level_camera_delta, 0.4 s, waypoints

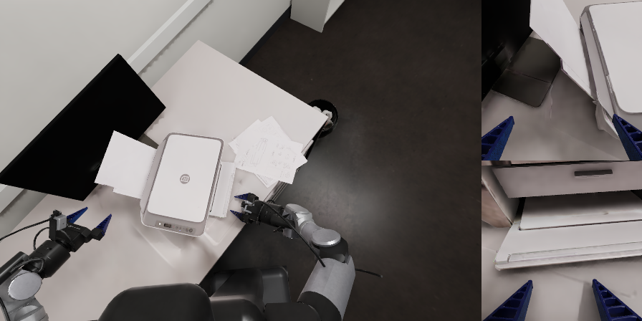R -162 1046 129, -91 32 27, 29 0 96, 64. L -633 787 73, 20 58 79, 97 1 -26, 103. Camera 1062, -12 95 30, 99 12 0

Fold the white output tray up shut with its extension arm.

R475504503500501501501
